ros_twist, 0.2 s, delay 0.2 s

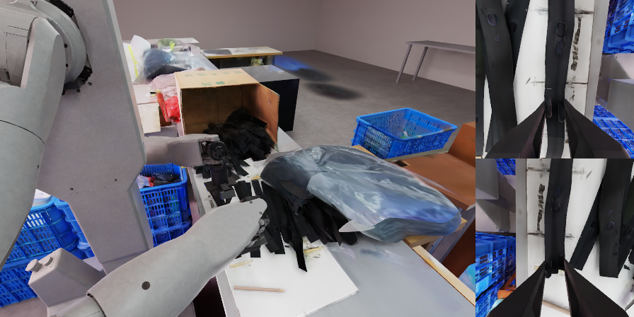R 338 -278 34, -1 31 -95, 100 2 0, 30. L 347 -86 26, -1 -26 -97, -100 2 0, 30. Camera 174 -689 628, 30 79 -54, 94 -35 0

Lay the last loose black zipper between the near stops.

right_twist: {linear: {x: 0.003, y: -0.008, z: -0.017}, angular: {x: 0.00, y: 0.00, z: 0.00}}
right_gripper: {position: 0.000}
left_twist: {linear: {x: -0.001, y: -0.004, z: -0.020}, angular: {x: 0.00, y: 0.00, z: 0.00}}
left_gripper: {position: 0.000}
